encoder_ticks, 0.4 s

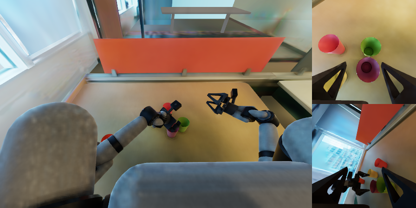R joints 9 20 29 -105 64 67 -41, 534 -238 234, 67 74 -3, 30 -31 -90, 89. L joints -8 28 -42 -116 12 53 -12, 473 -42 123, 39 -55 -74, -81 -59 1, 89. Torso joints 698. Base. Camera 64 61 683, 70 -1 -72, -1 -100 0
2154,2278,2381,858,2774,2810,1578,89,1963,2361,1573,723,2184,2653,1910,89,698,0,0,2048

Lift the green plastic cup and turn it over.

2147,2274,2381,893,2790,2813,1544,89,1945,2343,1547,752,2167,2640,1889,89,698,0,0,2048
